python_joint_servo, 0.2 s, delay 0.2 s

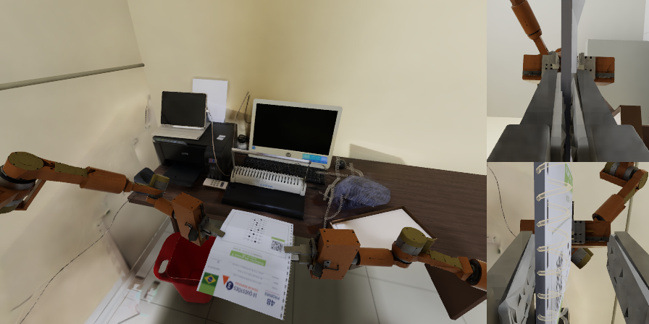R joints 146 -43 -145 -106 -20 -26 -4, 476 -114 181, 2 100 0, 0 0 100, 25. L joints -3 63 31 -64 150 79 -137, 532 69 178, -50 -86 4, -3 -3 -100, 1. Base. Camera 162 0 684, 82 1 -57, 2 -100 1
right.servo_j([2.554, -0.750, -2.530, -1.858, -0.349, -0.449, -0.072])
right.gripper.move(0.025)
left.servo_j([-0.048, 1.107, 0.541, -1.120, 2.614, 1.387, -2.384])
left.gripper.move(0.001)
base.move(0.000, 0.000, 0.000)

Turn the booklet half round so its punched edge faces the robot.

right.servo_j([2.548, -0.750, -2.514, -1.865, -0.374, -0.448, -0.035])
right.gripper.move(0.000)
left.servo_j([-0.050, 1.107, 0.541, -1.120, 2.611, 1.387, -2.381])
left.gripper.move(0.000)
